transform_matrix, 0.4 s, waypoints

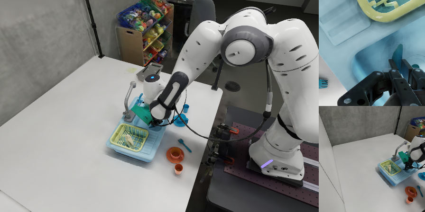R 573 -8 80, 0 0 -100, 91 -41 0, 15. Camera 295 543 907, 27 -62 -74, -92 -40 0
matrix: 0.410 0.912 0.002 0.573 0.912 -0.410 -0.001 -0.008 0.000 0.002 -1.000 0.080; gripper: 0.015

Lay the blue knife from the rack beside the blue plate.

matrix: 0.410 0.912 -0.004 0.570 0.912 -0.410 -0.005 -0.009 -0.006 -0.002 -1.000 0.083; gripper: 0.000
